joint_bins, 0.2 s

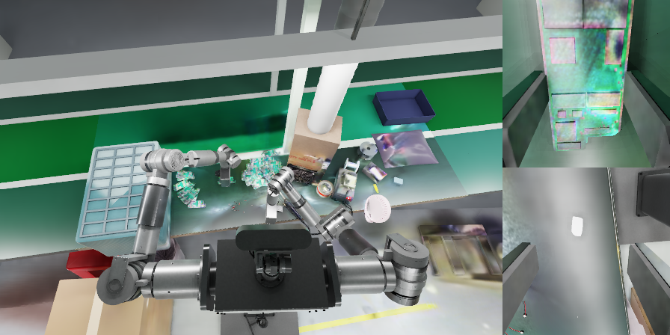R joints 138 -102 -126 -82 25 125 144, 337 -50 57, -1 1 -100, -100 9 1, 46. L joints -14 98 60 -69 -136 44 -140, 548 165 19, 3 2 -100, 100 1 3, 38. Camera -100 49 1295, 49 -1 -87, -2 -100 0

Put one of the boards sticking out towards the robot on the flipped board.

128 128 128 128 128 128 128 142 130 125 123 127 137 130 124 108
